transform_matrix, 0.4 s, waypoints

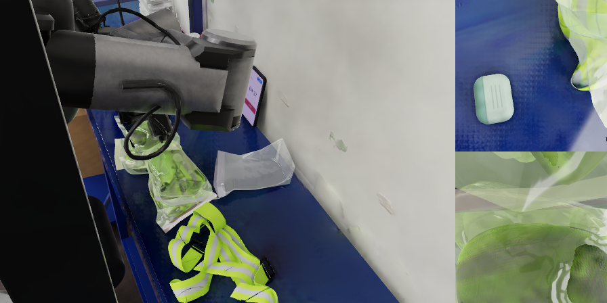R 216 102 111, 0 24 -97, -100 -3 -1, 62. L 211 261 139, 35 -50 -79, -82 -58 0, 100. Camera 37 -740 789, 31 68 -66, 91 -41 0
right matrix: 0.035 -0.999 0.003 0.216 -0.971 -0.034 0.235 0.102 -0.235 -0.011 -0.972 0.111; gripper: 0.062
left matrix: 0.453 -0.818 0.355 0.211 -0.648 -0.575 -0.500 0.261 0.613 -0.003 -0.790 0.139; gripper: 0.100

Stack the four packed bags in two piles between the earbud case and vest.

right matrix: 0.034 -0.999 -0.001 0.216 -0.971 -0.033 0.236 0.102 -0.236 -0.007 -0.972 0.097; gripper: 0.029
left matrix: 0.452 -0.818 0.355 0.210 -0.648 -0.575 -0.500 0.261 0.614 -0.004 -0.790 0.138; gripper: 0.101
